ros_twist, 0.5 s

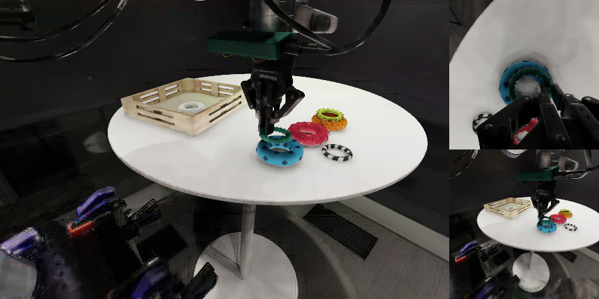R 497 -66 64, -4 1 -100, 0 100 1, 13. Camera 163 -321 262, 56 65 -52, 75 -67 -2

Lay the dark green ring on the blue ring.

twist: {linear: {x: 0.000, y: 0.002, z: -0.018}, angular: {x: 0.00, y: 0.00, z: 0.00}}
gripper: {position: 0.000}
